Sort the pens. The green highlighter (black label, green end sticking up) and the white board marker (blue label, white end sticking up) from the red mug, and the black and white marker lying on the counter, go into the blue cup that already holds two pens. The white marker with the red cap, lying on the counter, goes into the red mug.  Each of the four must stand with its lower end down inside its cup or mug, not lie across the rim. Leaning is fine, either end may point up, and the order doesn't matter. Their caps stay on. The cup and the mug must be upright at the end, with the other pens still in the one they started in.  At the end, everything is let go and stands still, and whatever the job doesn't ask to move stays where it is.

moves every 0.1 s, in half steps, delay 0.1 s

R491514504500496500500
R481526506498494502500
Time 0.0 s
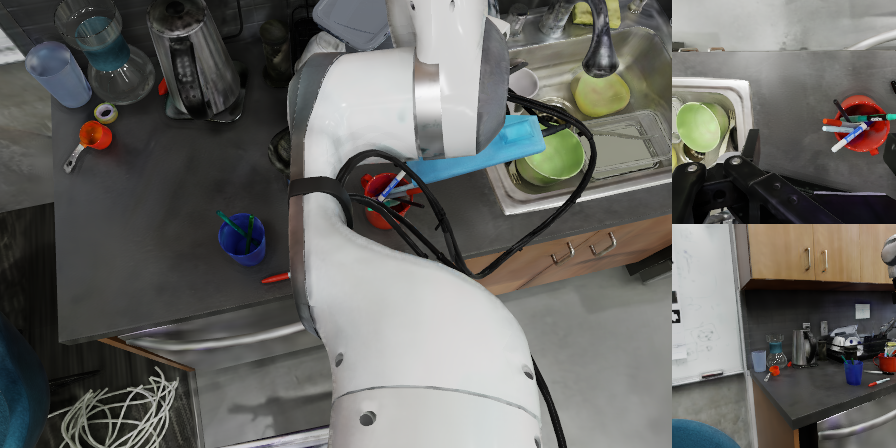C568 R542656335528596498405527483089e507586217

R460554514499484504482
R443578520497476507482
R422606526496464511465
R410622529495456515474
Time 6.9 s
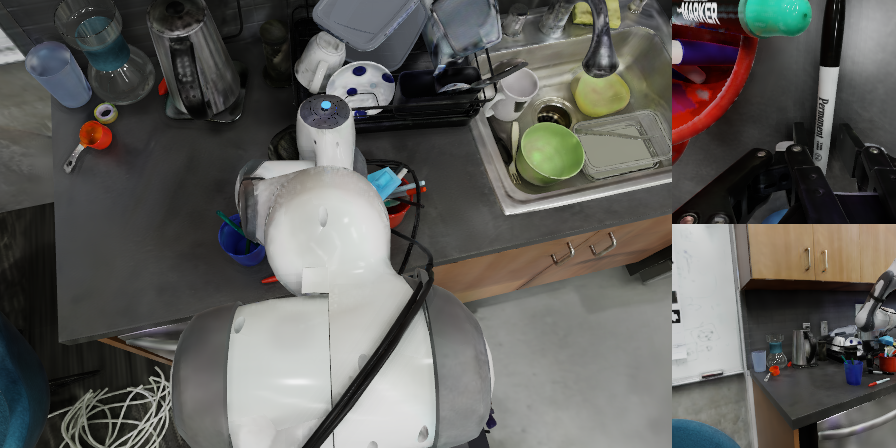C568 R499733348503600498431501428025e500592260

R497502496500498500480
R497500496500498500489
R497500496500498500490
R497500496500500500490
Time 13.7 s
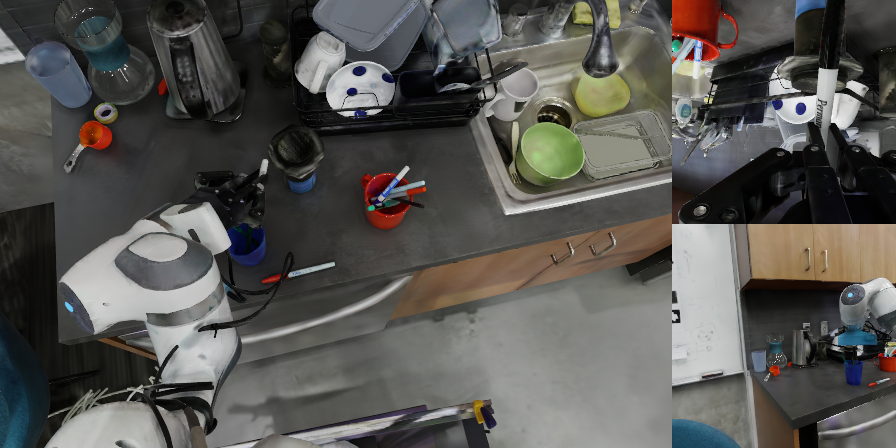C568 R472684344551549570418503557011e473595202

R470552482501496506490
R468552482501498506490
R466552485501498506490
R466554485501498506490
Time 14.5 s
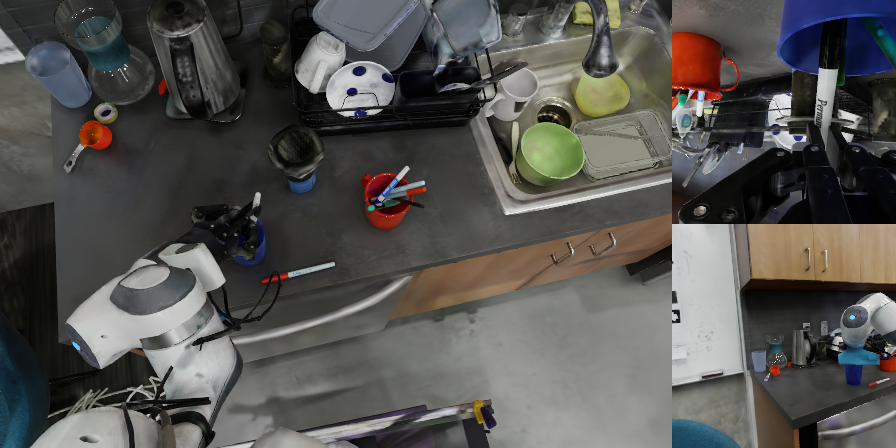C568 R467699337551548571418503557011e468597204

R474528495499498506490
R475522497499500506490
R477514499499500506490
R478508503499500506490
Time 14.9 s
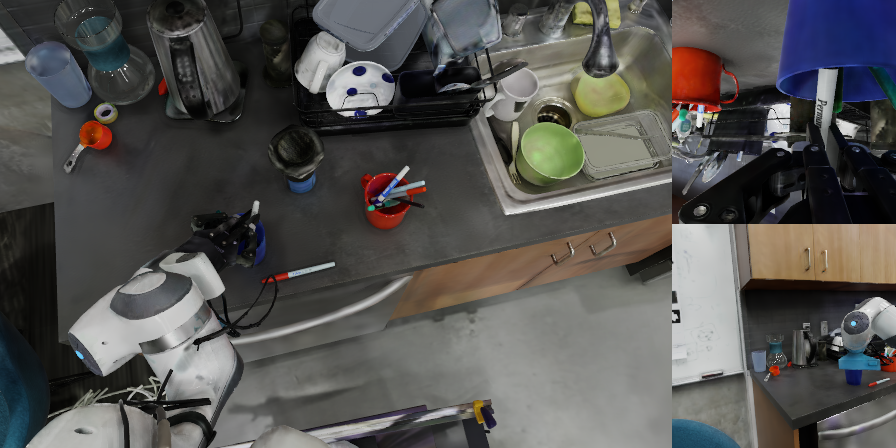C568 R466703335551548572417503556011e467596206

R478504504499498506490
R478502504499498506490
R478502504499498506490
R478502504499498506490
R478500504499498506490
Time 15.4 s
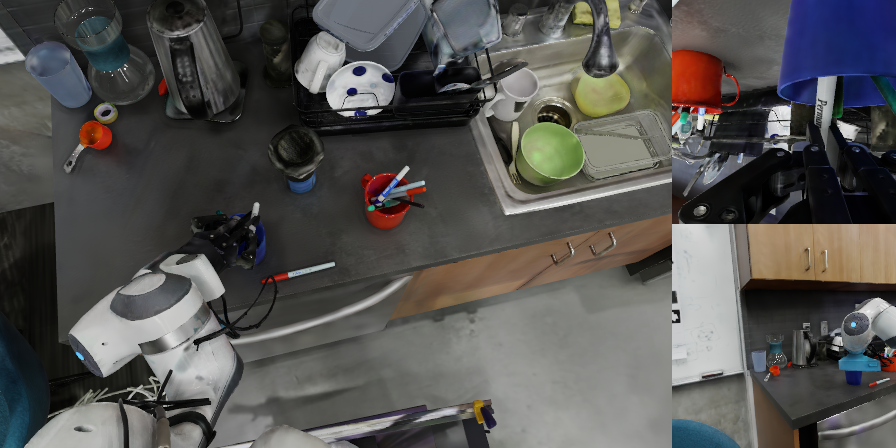C568 R466704335551548571418503556011e467596206

R481500506
R487498505
R493498504
hold
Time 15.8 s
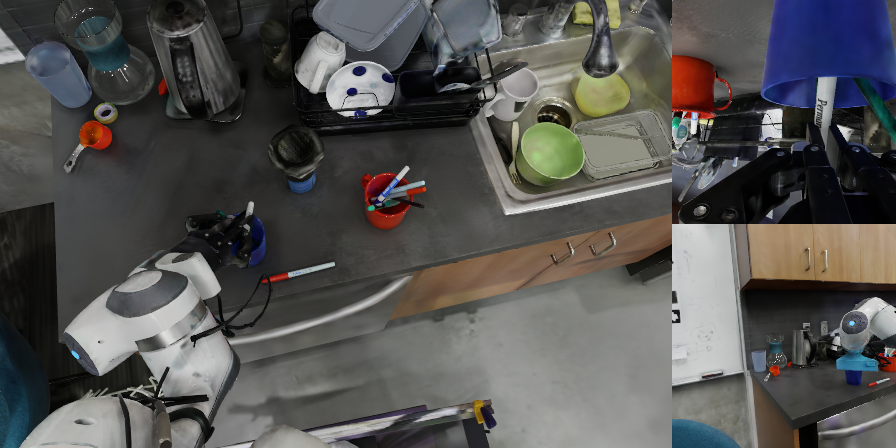C568 R464704336549550572417501556011e468596207

hold
R504498499
R504498499
R504498499
R504498499
R504498499
R504498499
R504498499
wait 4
R502500500500500500517
R502500500500500500517
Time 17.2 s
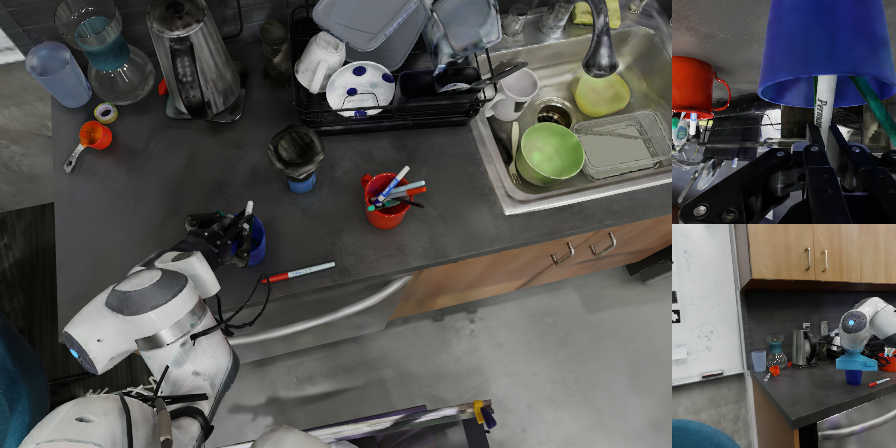C568 R463704336549550572417501556011e468595208

R502500500500500500516
R502500498500500500508
hold
hold
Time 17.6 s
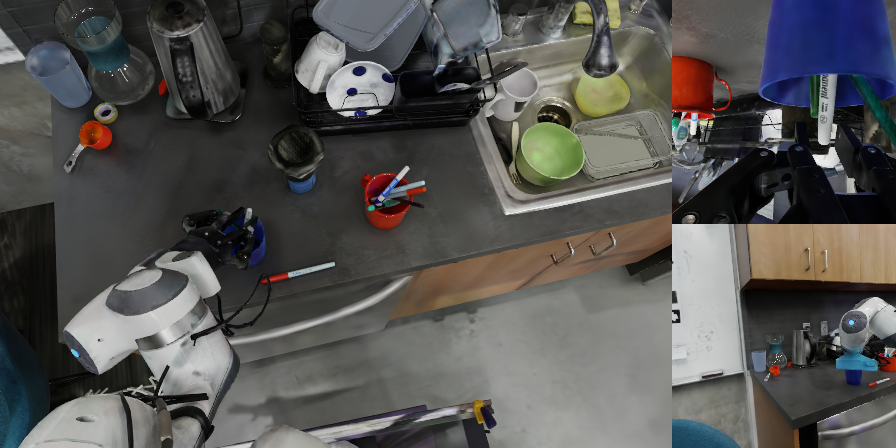C568 R464704336549550571417501556027e468595208

hold
hold
hold
hold
hold
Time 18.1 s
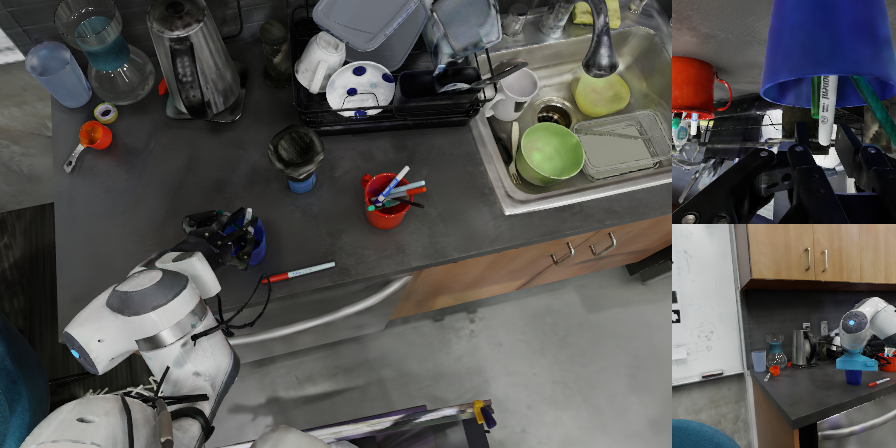C568 R464704336549550571417501556027e468595207

R494484493
R489470486
R489454478498502500500
R492444471494502501500
R516440470489504506500
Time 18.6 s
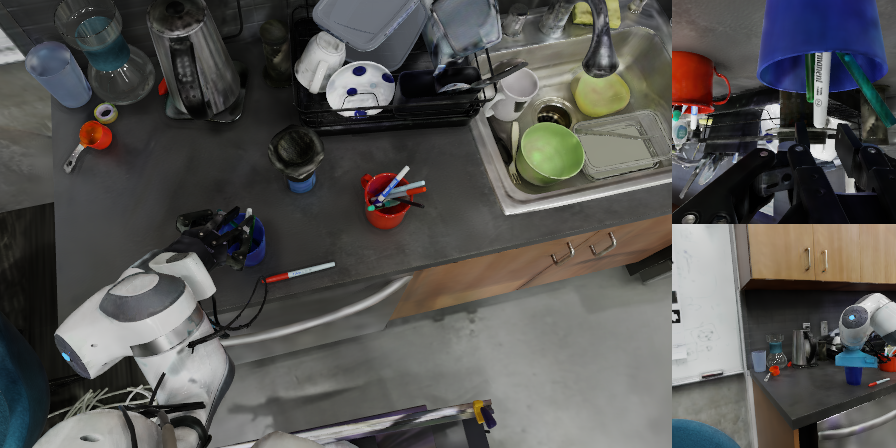C568 R462699334548551572417499556027e472595204

R541438471482506510500
R582444483473510518500
R611452491466512523500
R637472508456514532500
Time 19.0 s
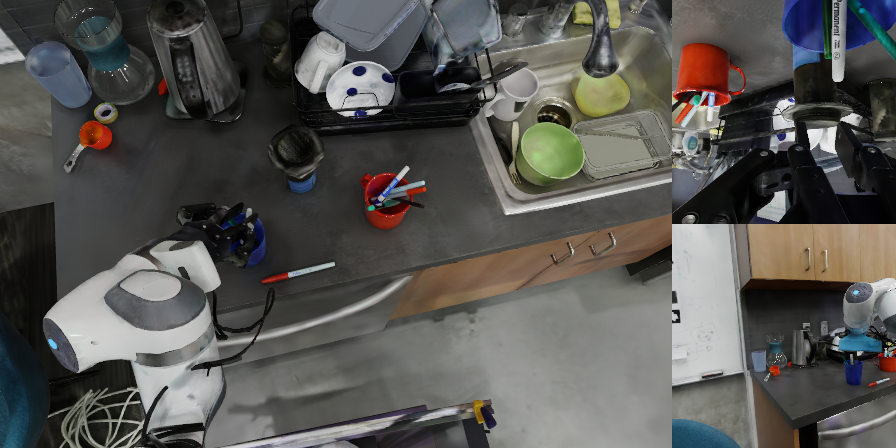C568 R468689332546560566420497560027e483594196

R650490522447516540500
R652510536442516547500
R649524547439516549500
R641536561435518552500
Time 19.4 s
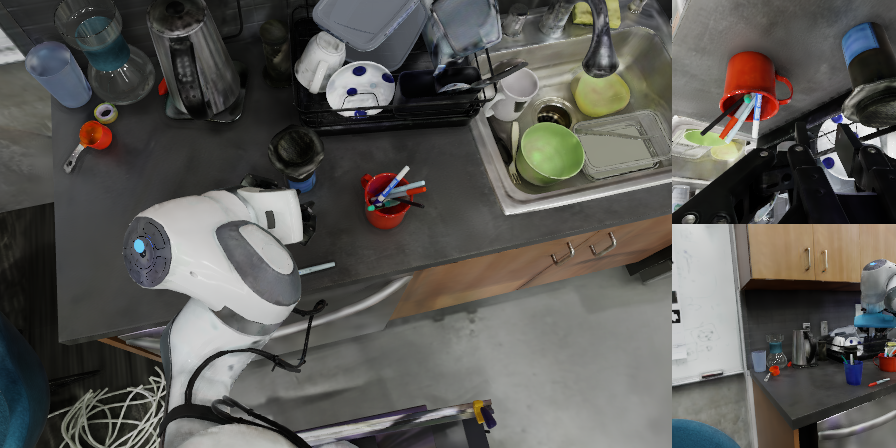C568 R491684335537581546427495568027e496591198

R637544572431518551500
R634550585432518549500
R634556595434516546500
R623558601441512541500
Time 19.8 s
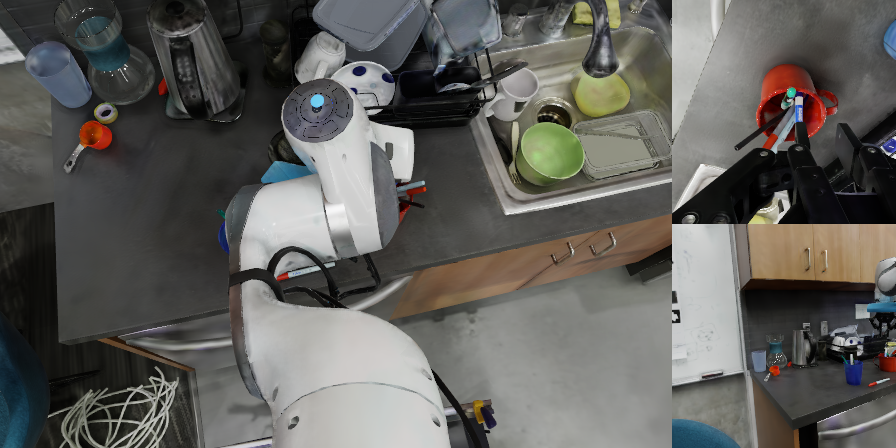C568 R514686341515597517436496577027e504587215

R615560603448510535500
R591556594461508527500
R570550583469504519500
R540540557478500513500
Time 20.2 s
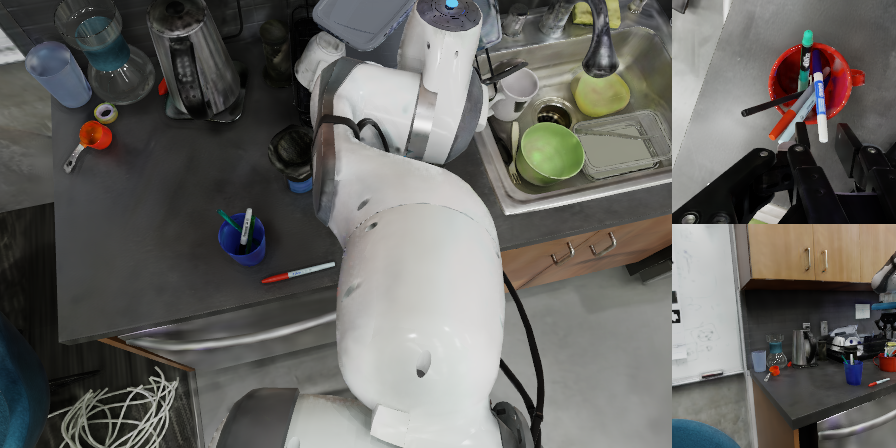C568 R531691353498600496442502581027e508587242

R519528535483500508500
R507520515487498507500
R503514505491498506500
R502514500491498506500
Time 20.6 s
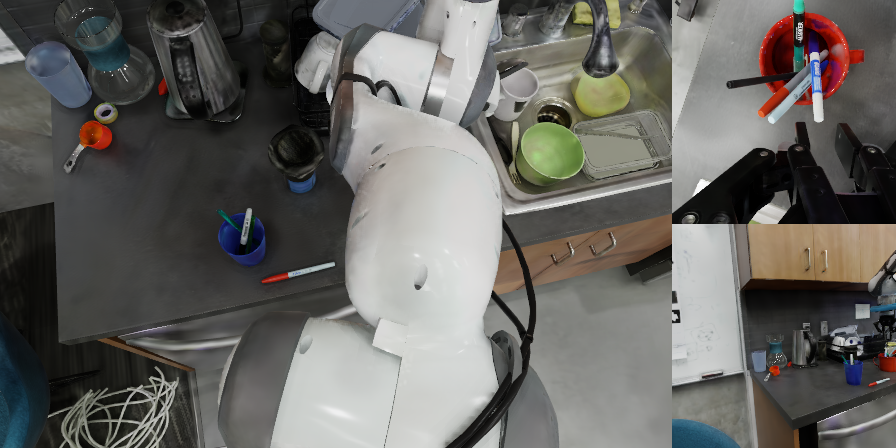C568 R534693359496600491442505581027e508590253

R502516498493500506500
R502516500493500504500
R502514502
R501508504
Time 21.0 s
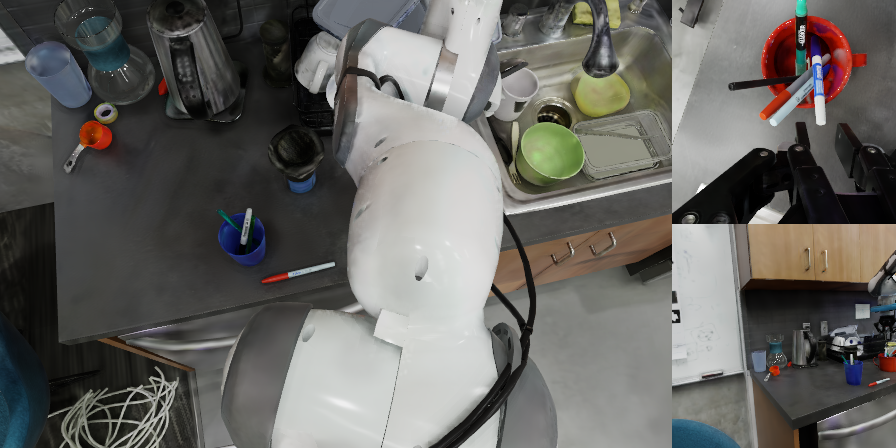C568 R534694359495599489442506581027e509590254

R498502502
hold
R498496498
R500496498
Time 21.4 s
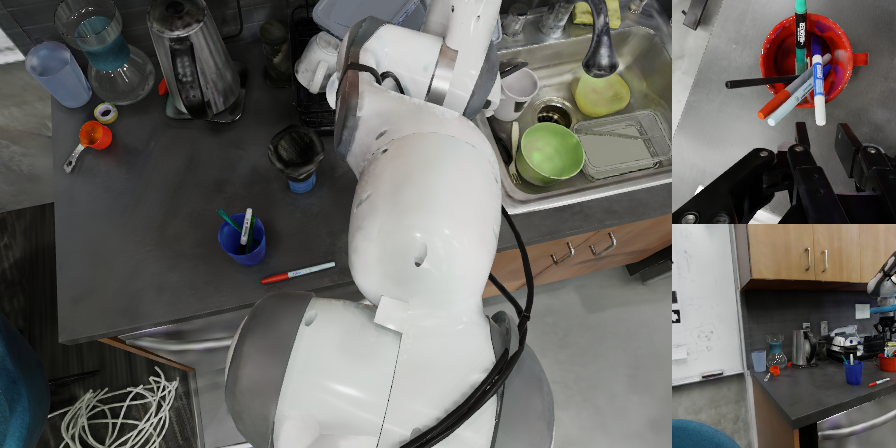C568 R535695359494599487441507581027e509591257

hold
R499498496
R499498496
R499498496
R499498496
R499498496
R499498496
R499498496
R499498496
R499500496
R499500496
R499502496
R499502496
R499502496
hold
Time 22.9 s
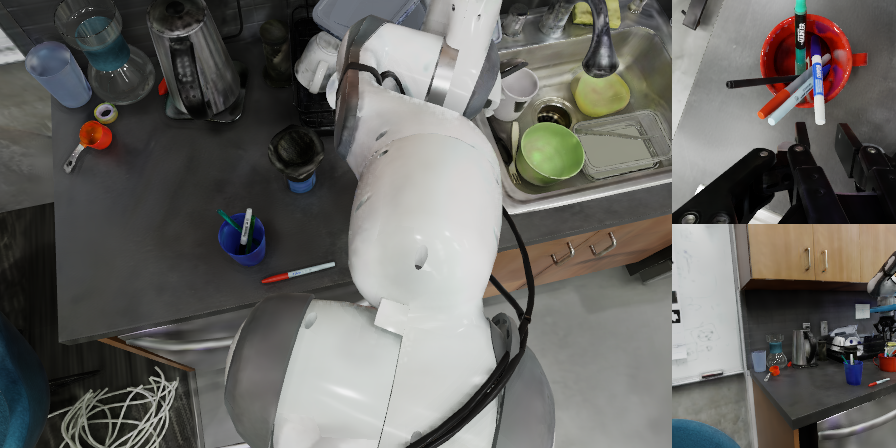C568 R535695359494599487441507581027e509591256

hold
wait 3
R500516508502502502500
R499530515500504502500
R497546517503506504500
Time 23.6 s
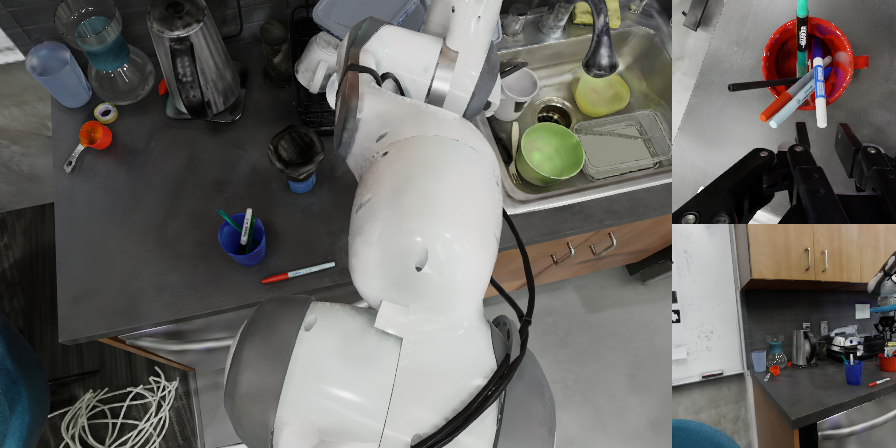C568 R534695359494599487441507581027e509591256

R496560521503508504500
R498566519501506504500
R497566517
R497558515
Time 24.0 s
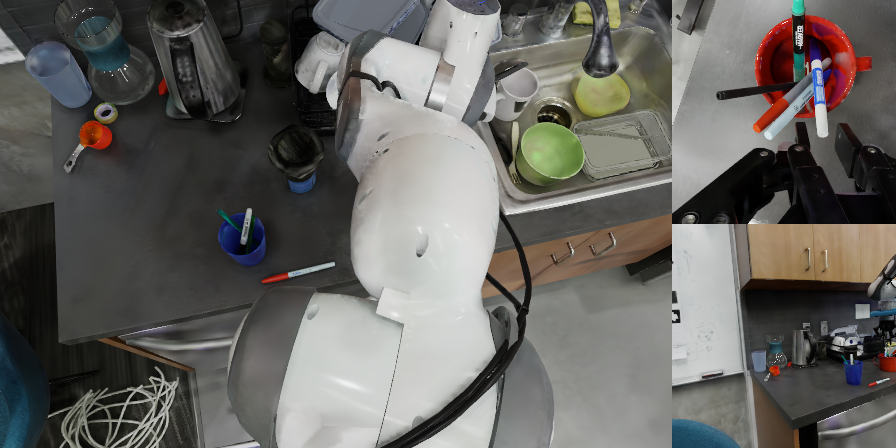C568 R534702359492599488443506582027e509592258

R497552515
R499542513
R499536513
R500526512
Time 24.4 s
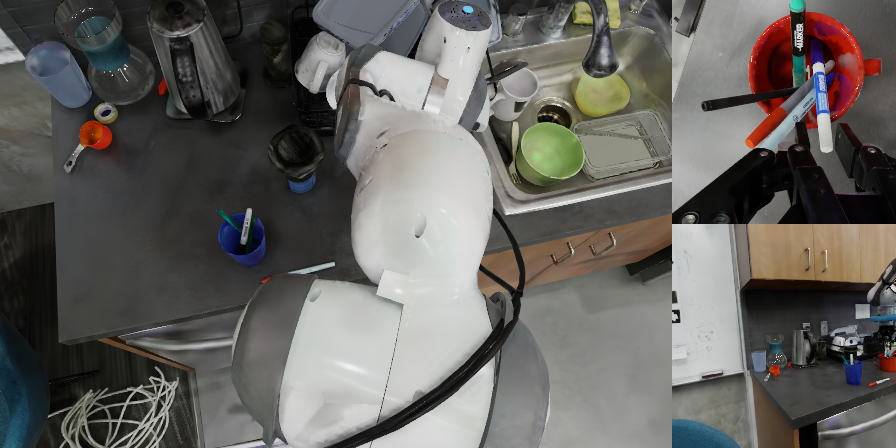C568 R533708359492599487443506582027e509593260

R501520514
R501514516
R501512516
R501512516
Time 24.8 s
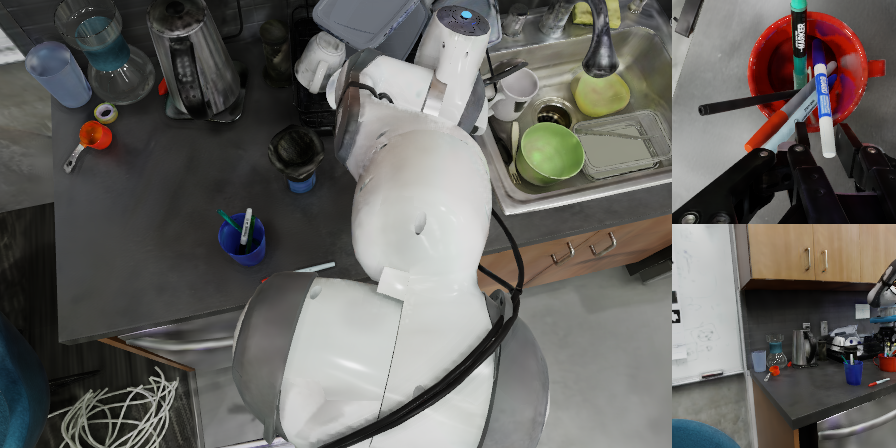C568 R533709358492599487443506582027e509593261

R501512516
R501512514
R502508510
R502504508
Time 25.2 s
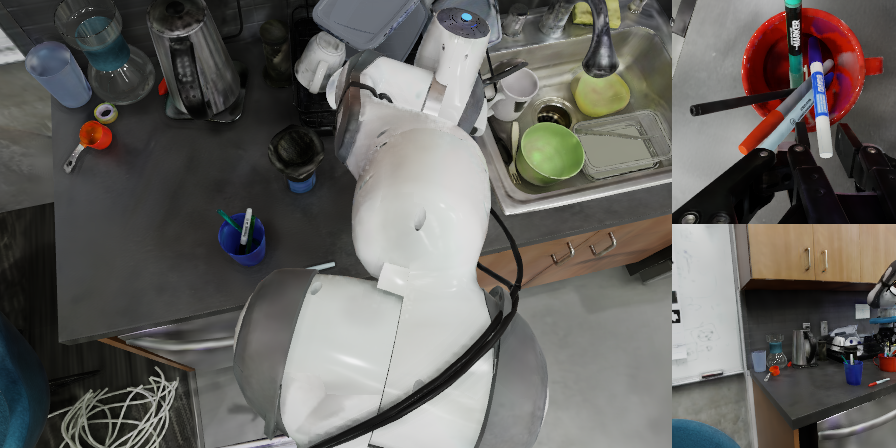C568 R533711359491599488444505583027e510593262

R502498508
R501496506
R501496504
hold
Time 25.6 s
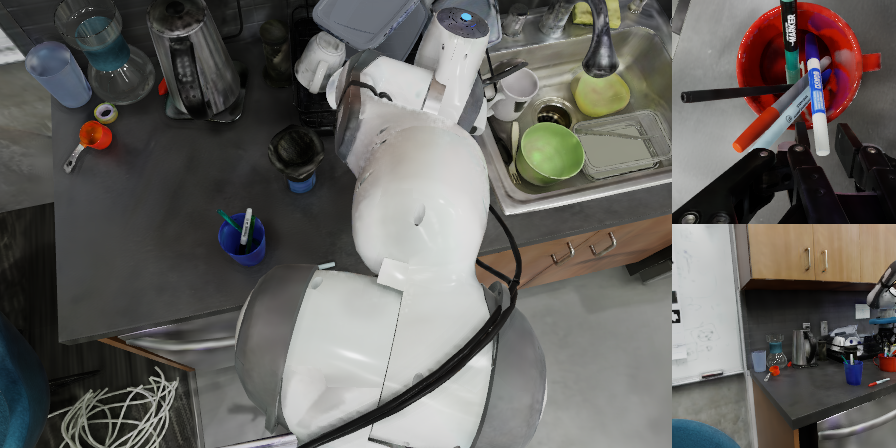C568 R533711360491599488444505583027e510594263

hold
hold
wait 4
R500498498500500500473
R500498498500500500473
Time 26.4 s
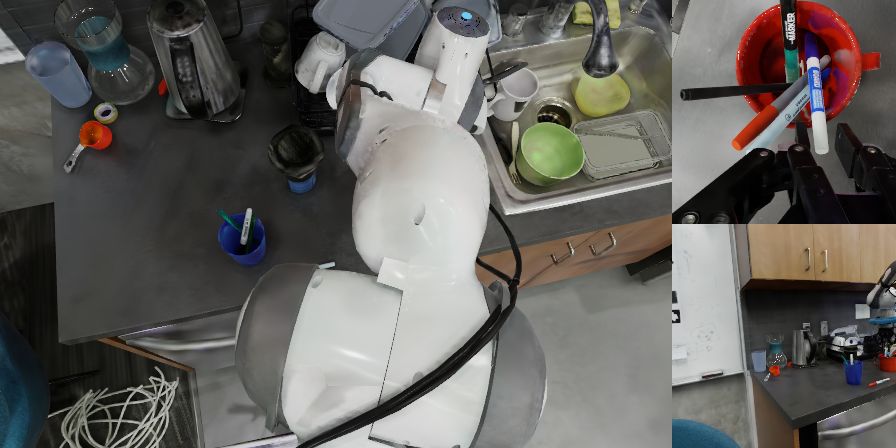C568 R533711360491599488444505583026e510594263

R500498498500500500477
R500498498500500500486
R500498498500500500492
R500498498500500500492
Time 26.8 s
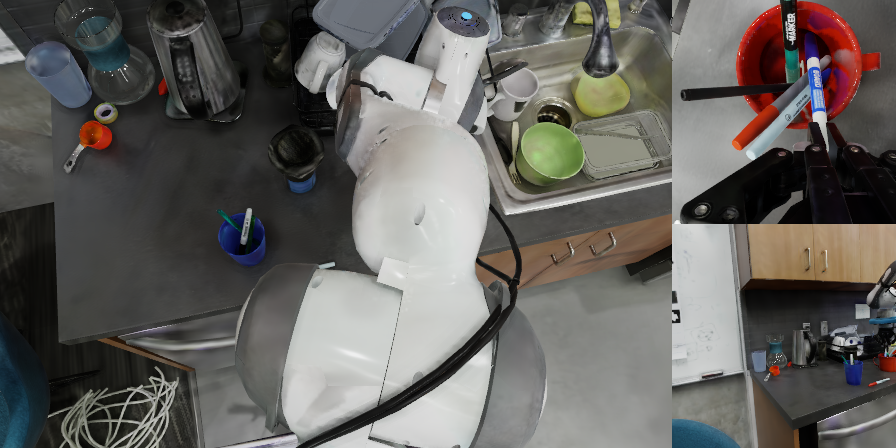C568 R533711360491599488444505583009e510594263

R500498498500500500492
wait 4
R507484505
R514468509
R524448517
R529438521
R531432522
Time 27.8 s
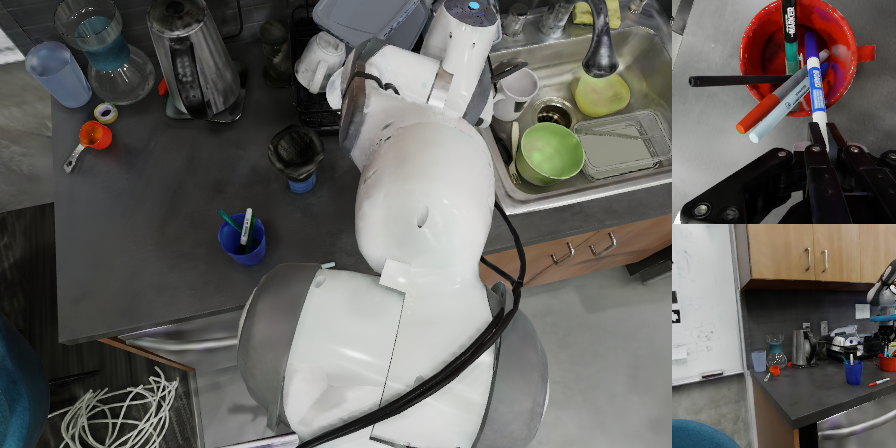C568 R535707362491599488444505583009e510594263

R533430522
R533430522
R531430522
R518428509501496494492
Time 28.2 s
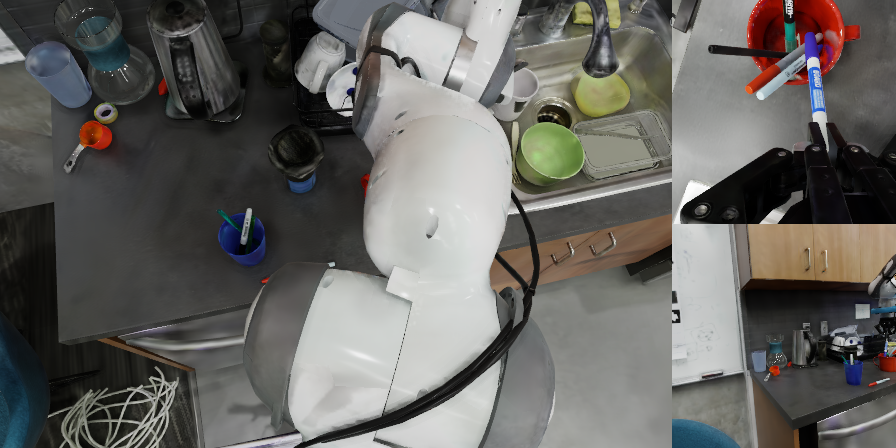C568 R540696365490599488444504583009e511593262

R505426495502492491492
R476420462503486487492
R450412435505482483492
R419416404508476480492
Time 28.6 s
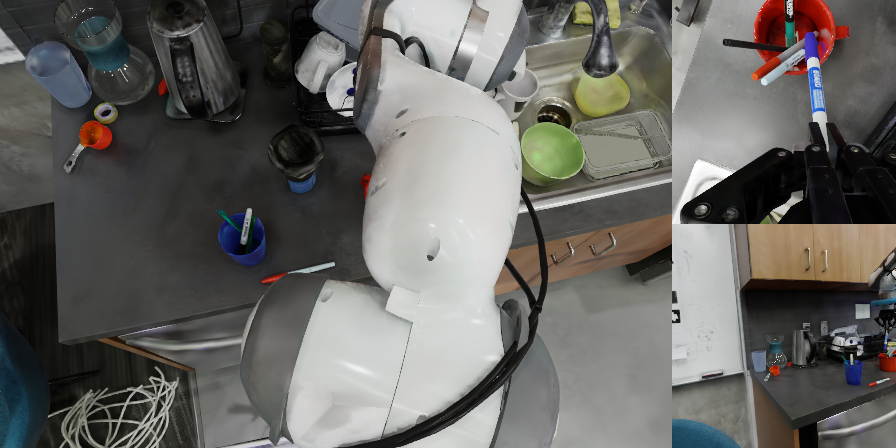C568 R539684365492599489441504580009e510592258

R396426381512472477492
R377448368513470473492
R370466364515470472492
R363490371518470470492
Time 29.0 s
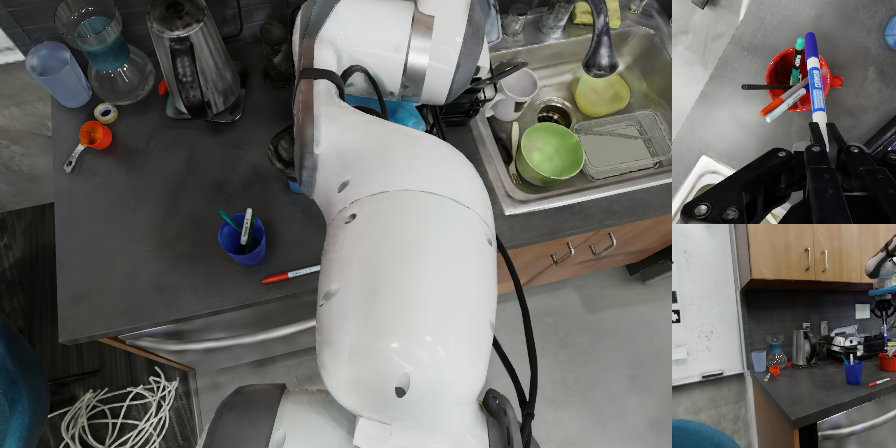C568 R523672352502600492428507569009e505586239

R361508382521470471492e493506326
R360522396521470471492e502512353
R357530409521472475492
R361526429520476479492
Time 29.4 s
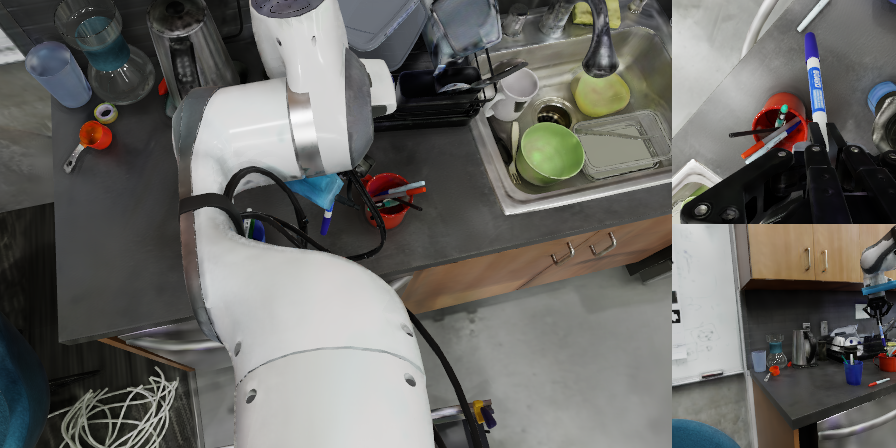C568 R499670335515599499418514556009e502586218

R368518444521480481492
R395504465518486486492
R418496478516492489492
R458494494513498493492
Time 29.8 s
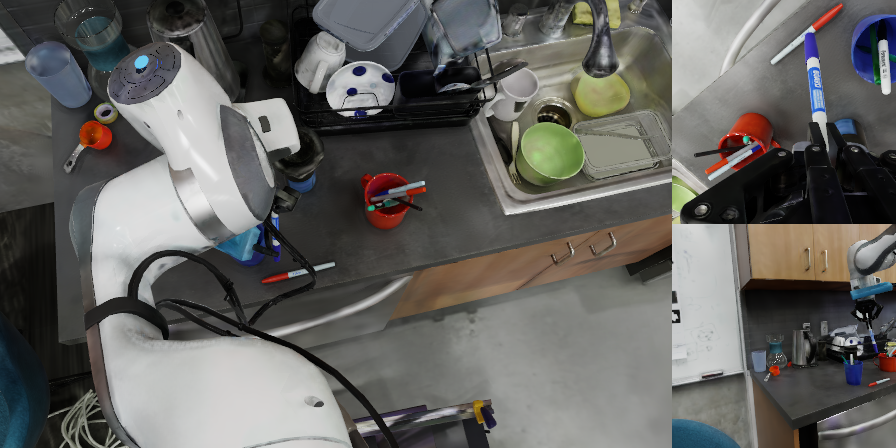C568 R477672326523597506413518546009e502587209

R486498503509500496492
R501500506508502498492
R506500507508502498492
R506500507508502498492
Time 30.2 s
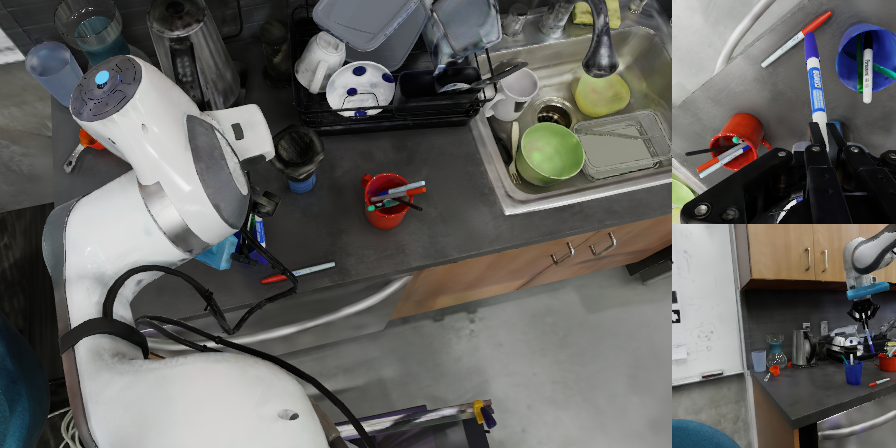C568 R473672325524597508412518545009e501588208

R506500507508502498492
R504500507508502498492
hold
hold
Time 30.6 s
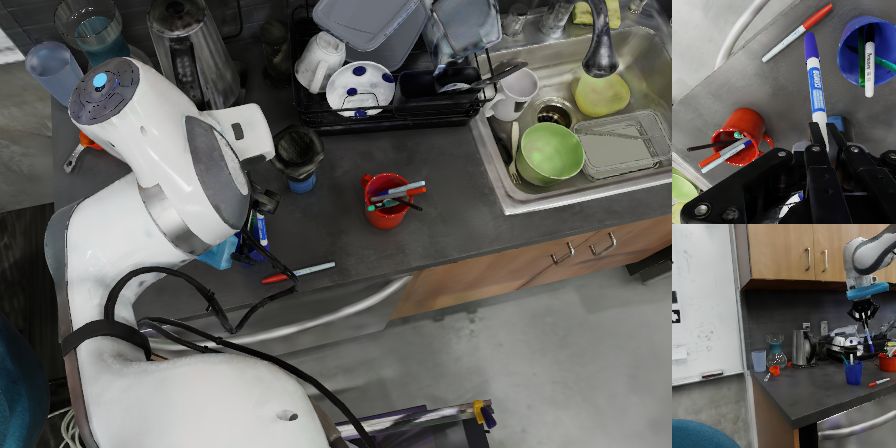C568 R474672326525596510413518546009e502588208

hold
hold
hold
hold
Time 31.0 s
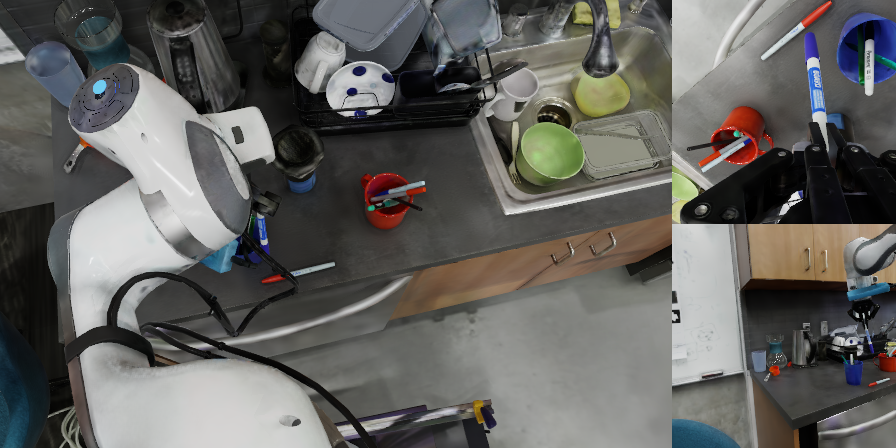C568 R474672326525596512413517546009e502588207

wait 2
R494498509511502502492
R485494517523504501492
R479494525537504502492
R475494526549506502492
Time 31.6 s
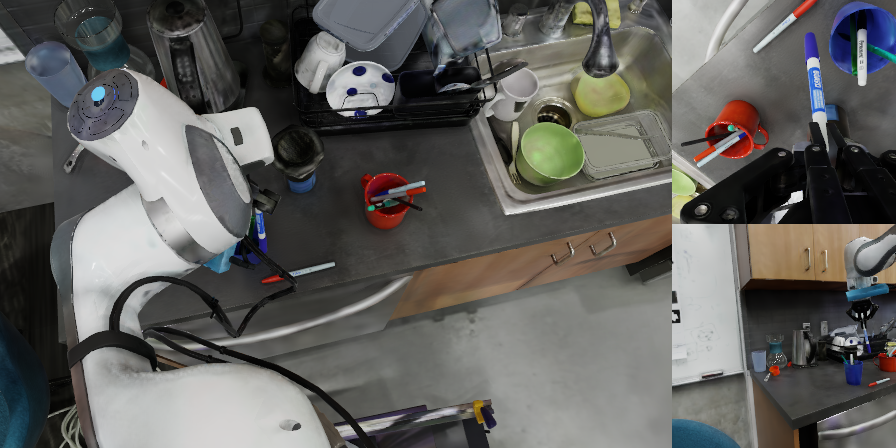C568 R473672327524596516413514548009e502588206

R477504519543504501492
R484514511533504501492
R495526503520504500492
R502534502510504498492
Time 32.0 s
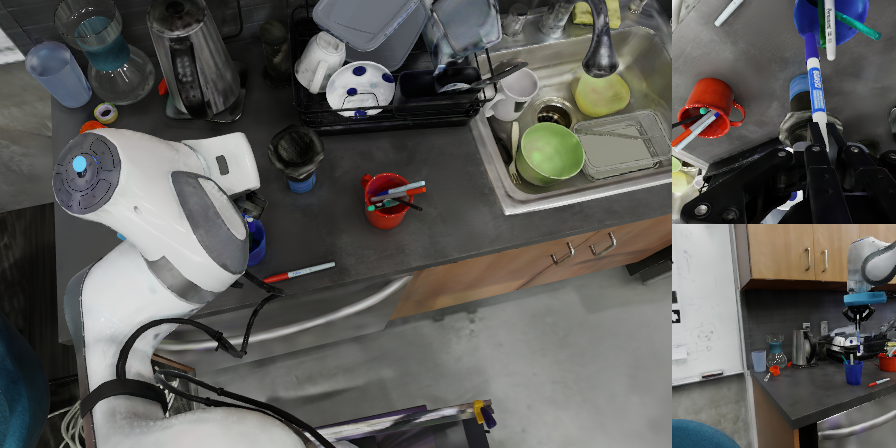C568 R468672332522590537414501551009e502590200

R504546501504502497492
R504554501
R502560502
R500566502
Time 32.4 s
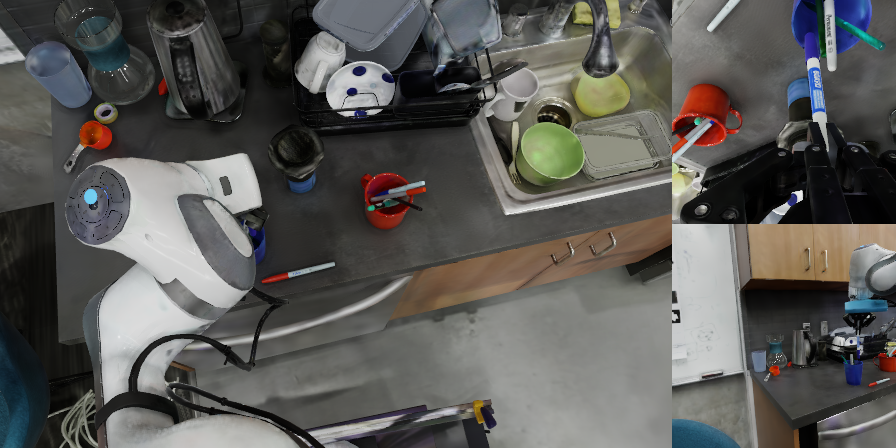C568 R468679331522589539414499551009e502590199

R496568503
R496570503
R497568505
R497566505
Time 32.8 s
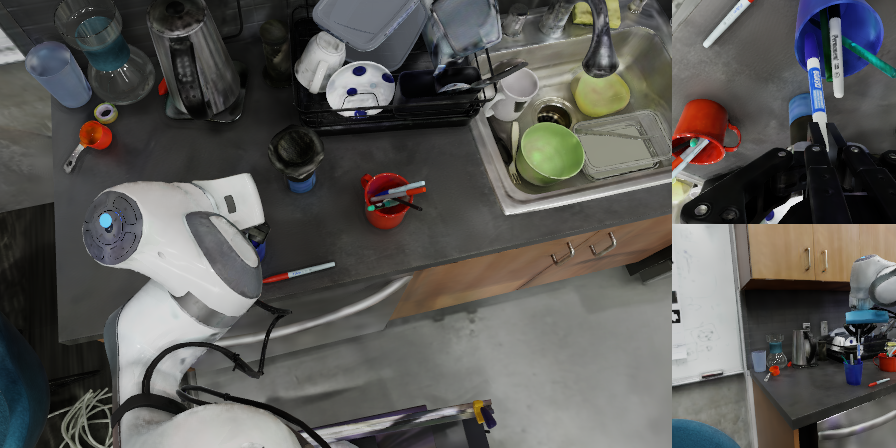C568 R467688330523589540414499551009e500589202

R497560507
R497556507
R497546507
R497540507
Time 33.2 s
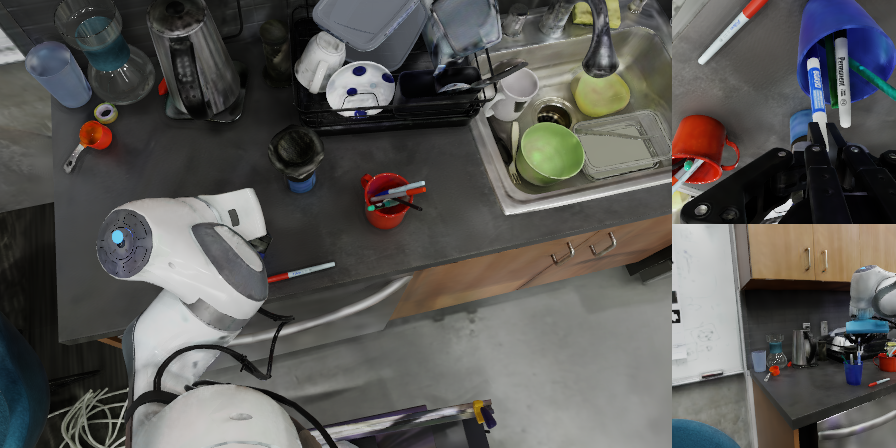C568 R467696329523589540414499551009e498588206

R498526509
R498516509
R498508511
R498506511
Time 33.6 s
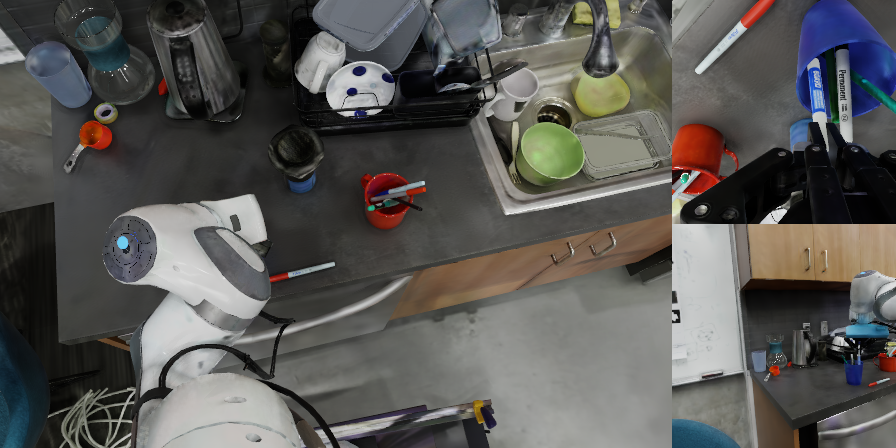C568 R467700329523589539414499551009e496588208

R500504510
R498504509
R498502509
R497500507
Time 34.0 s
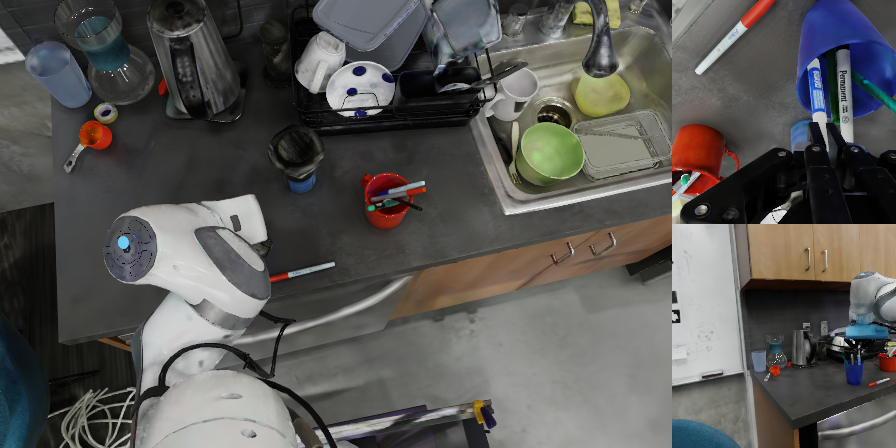C568 R467701329523589539414500551009e495588209

R497498507
R496498503
hold
hold
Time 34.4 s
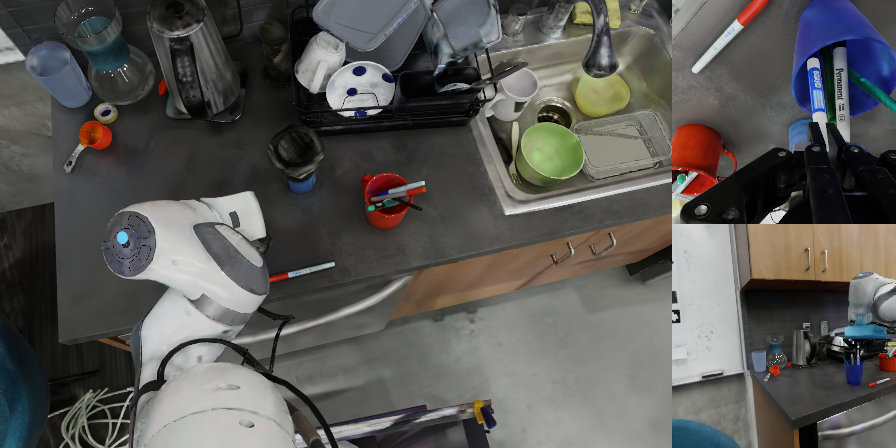C568 R467701330523589539414500551009e495587210

hold
hold
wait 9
R500498500502500500519
R500498500502500500519
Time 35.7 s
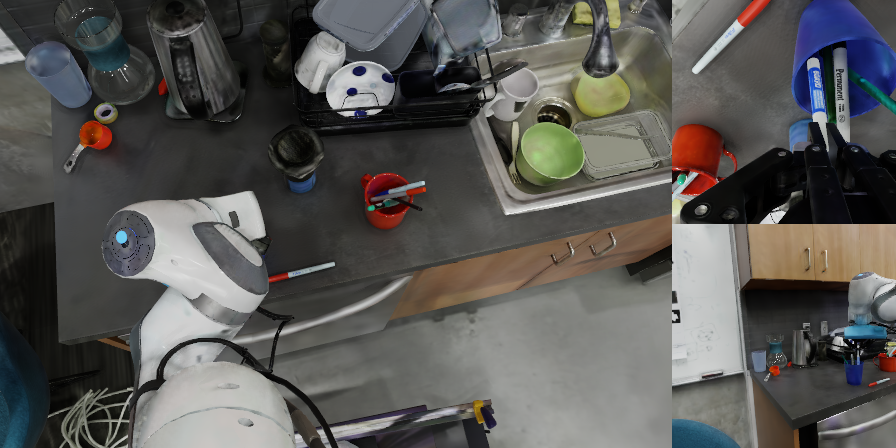C568 R467701330524589539414500552009e495587210

R500498500502500500518
R502498500500500500509
hold
hold
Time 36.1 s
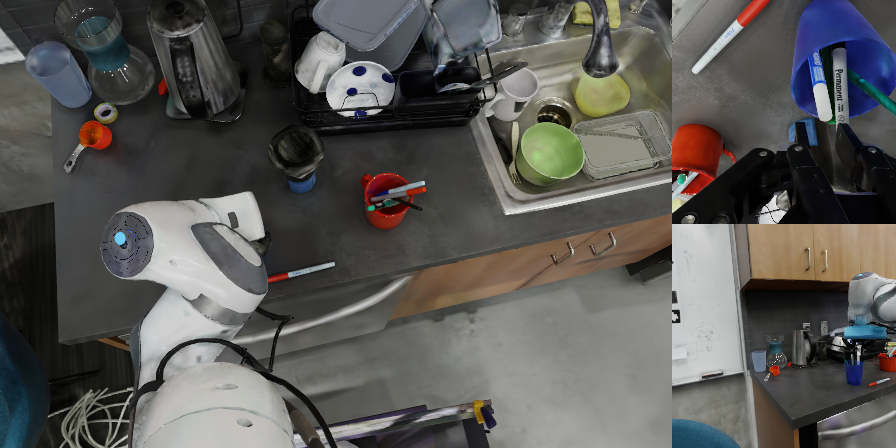C568 R466701330524589539414500552028e495587210

hold
hold
hold
hold
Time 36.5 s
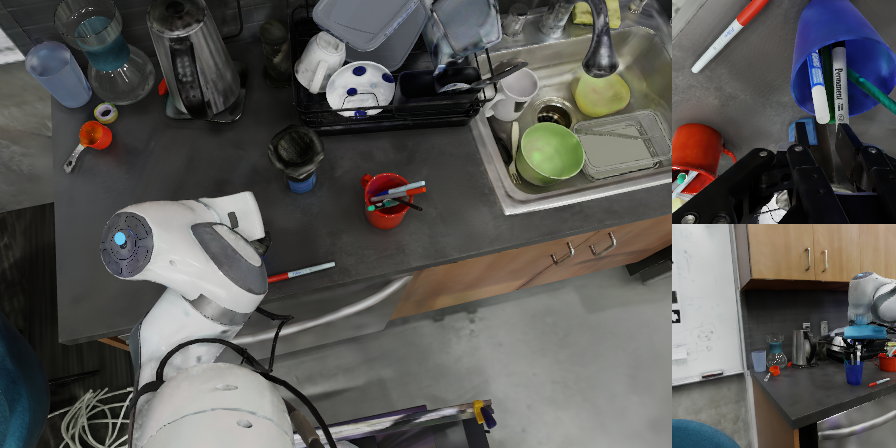C568 R466700330524589539414500552028e495587210

hold
R499482494
R496464491
R498442490
R498428490498500502500
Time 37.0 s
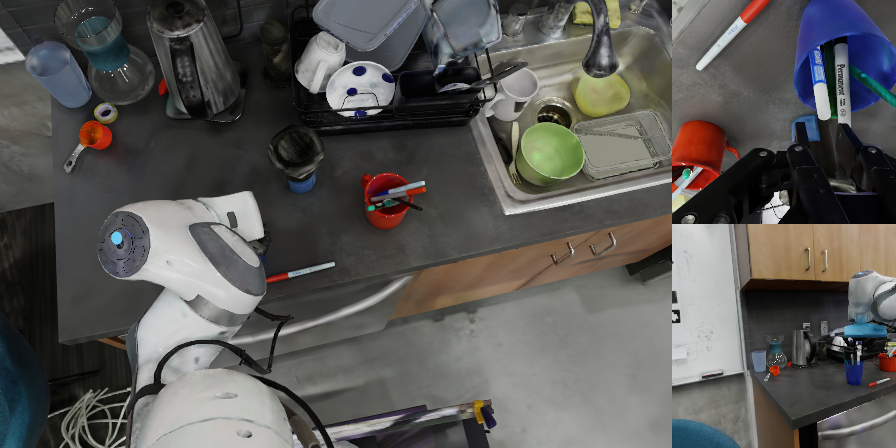C568 R467698330525589539415501553028e496588208

R525426501496502503500
R548430513493504504500
R588442533489506504500
R616452549485510505500
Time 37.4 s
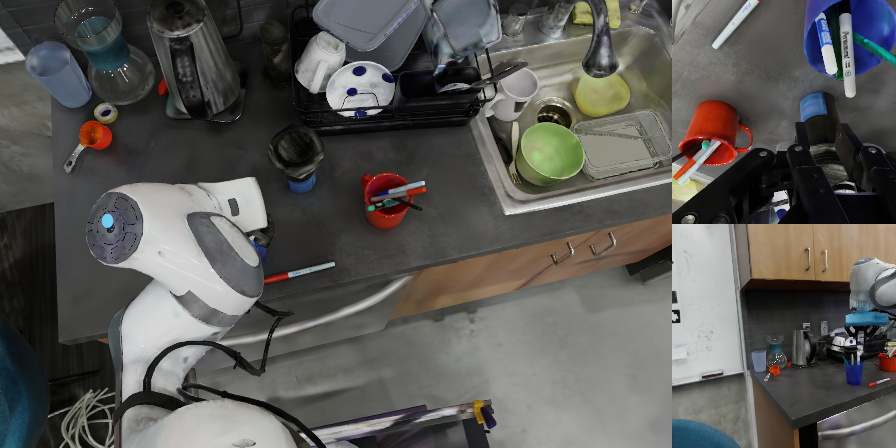C568 R472687330526589538417501556028e499589202

R638470563481512506506
R650484571479516506506
R652502575479516506506
R653518579477516507500
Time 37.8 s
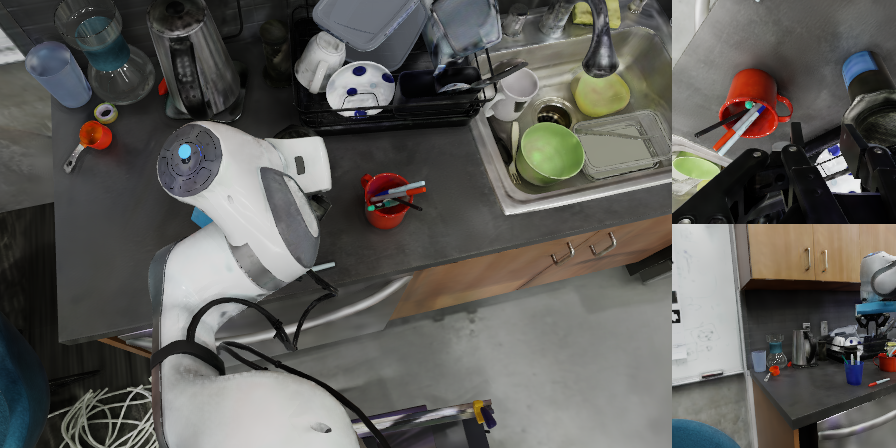C568 R494680337528591530422503563034e500588205

R644536574479514506500
R637548570481512506500
R609556555485508505500
R584560542488504502500
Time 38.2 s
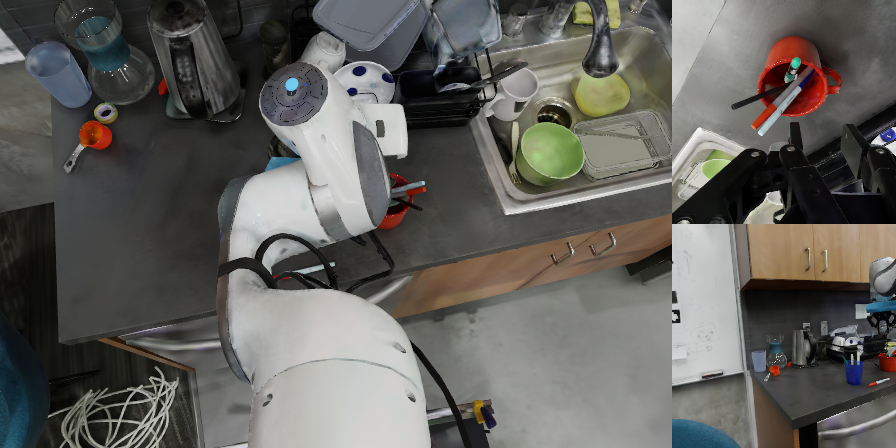C568 R516683345527594520428506570036e501586216

R547546531492500502500
R524532526
R511518522
R508510521500494500500
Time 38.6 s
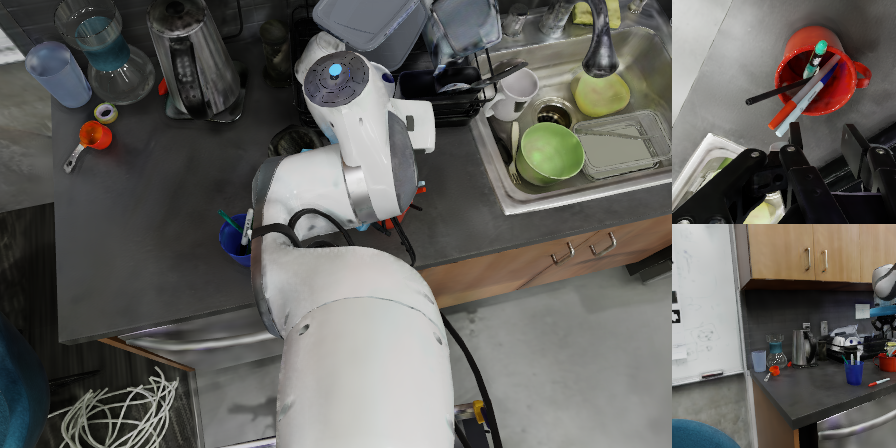C568 R524688347527595515431508572036e502585224

R508510519500494500500
R508510517
R507512515
R506510511
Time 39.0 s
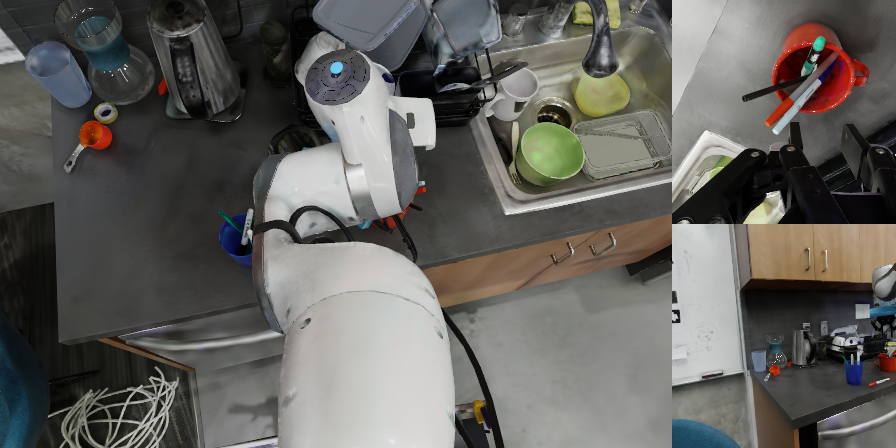C568 R524688348527595515430508571036e502585225

R504506507
R503502504
hold
hold
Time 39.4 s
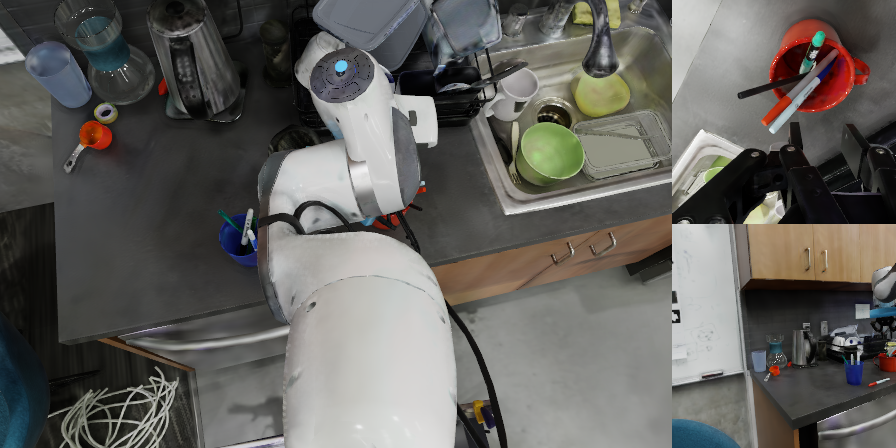C568 R525690350526595515429508570036e503585228

R500498498
R499498496
R499498496
R499498496
R499498496
R499498496
R499498496
R499498496
R499498496
R499498496
R499498496
hold
R499500496
R499502496
